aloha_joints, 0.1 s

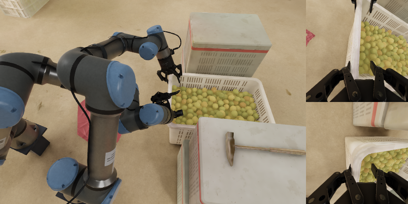R joints -88 -122 -82 -76 64 -14, 681 -296 281, -4 -47 -88, 52 -76 39, 57. L joints -154 -128 -84 -33 116 -85, 486 -404 285, 58 -3 -81, 52 -76 39, 57. Camera 42 -585 1073, 48 32 -82, 56 -83 0
[-2.686, -2.231, -1.468, -0.568, 2.024, -1.491, 0.65, -1.541, -2.125, -1.430, -1.334, 1.111, -0.243, 0.65]

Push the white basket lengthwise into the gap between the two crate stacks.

[-2.688, -2.229, -1.460, -0.564, 2.024, -1.493, 0.64, -1.551, -2.126, -1.417, -1.338, 1.100, -0.248, 0.64]
